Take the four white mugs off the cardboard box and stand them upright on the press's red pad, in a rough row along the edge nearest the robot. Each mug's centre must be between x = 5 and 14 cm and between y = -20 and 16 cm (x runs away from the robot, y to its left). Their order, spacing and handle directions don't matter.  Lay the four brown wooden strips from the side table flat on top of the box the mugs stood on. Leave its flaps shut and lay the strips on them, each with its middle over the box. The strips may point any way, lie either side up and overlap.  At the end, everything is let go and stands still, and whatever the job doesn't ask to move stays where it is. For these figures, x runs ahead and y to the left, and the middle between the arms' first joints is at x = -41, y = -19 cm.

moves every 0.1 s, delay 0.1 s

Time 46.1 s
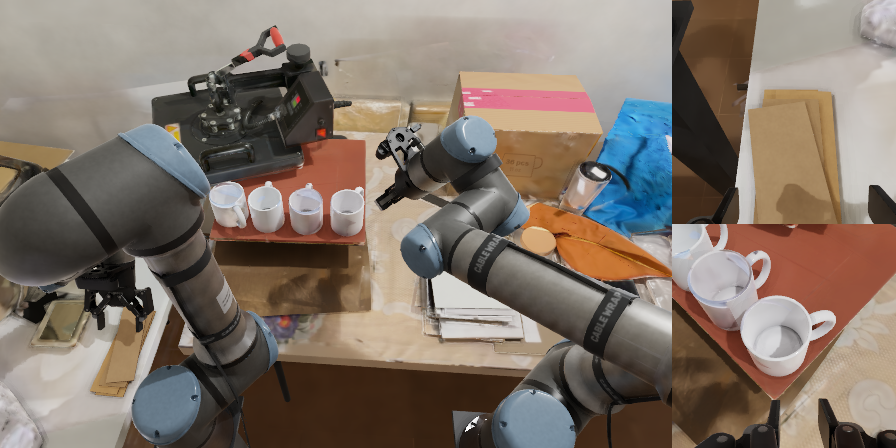C551 R533674409469587539578500562029 L375735356496577436400500506088

R609467470501530500500 L500521481
R609467470500530500500 L500520484
R609467469500529500500 L500517488
R609467469500529500500 L500514491
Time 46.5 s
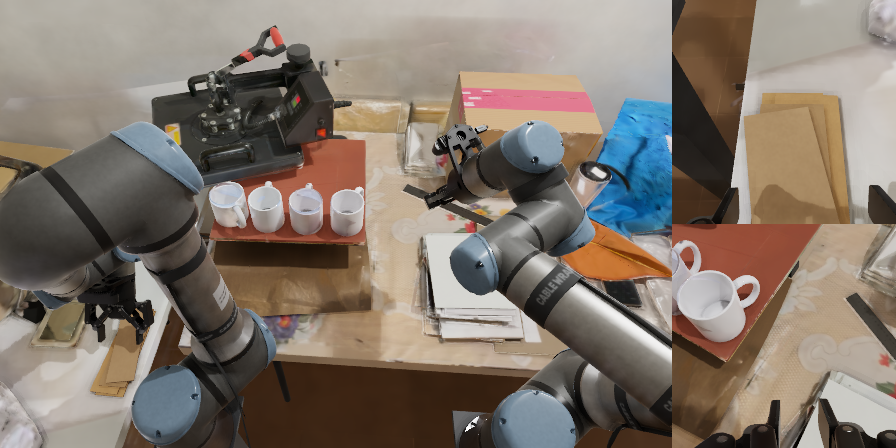C551 R559666402479587546591500541029 L375740352496577436400500506088

R602468471500527500500 L500509494
R594469473500526500500 L500506496
R575474478501521500500 L500503498
R559480482501516500500 L500502499
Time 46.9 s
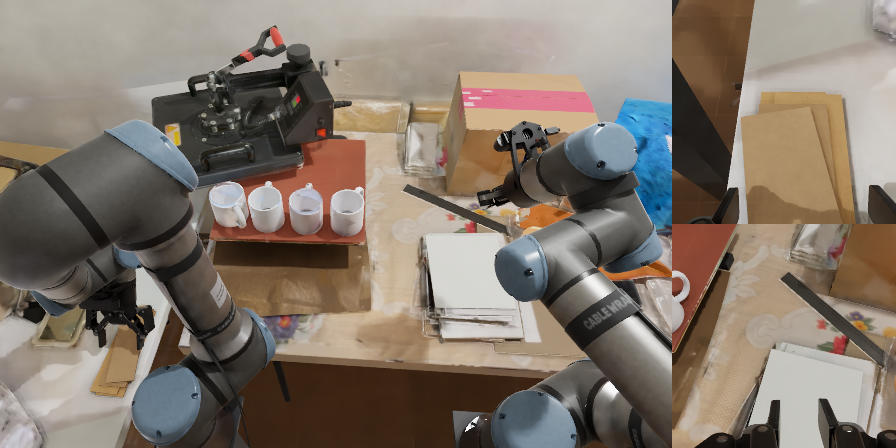C551 R583659395490587549598500520029 L375742351496577436400500506088

R538486488501511500500
R523491492500506500500
R513494496500504500500
R506496497
